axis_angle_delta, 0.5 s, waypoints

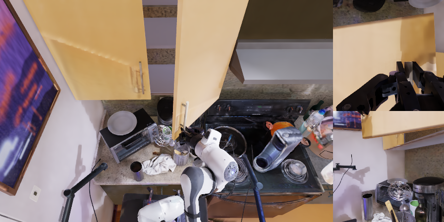R 293 -111 672, 80 41 -44, -46 89 0, 12. Camera -254 -26 1528, 61 0 -79, 0 -100 0

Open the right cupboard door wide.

position: -5.0 -8.0 0.0; rotation: -0.17 0.27 0.95 10.1; gripper: 0.0
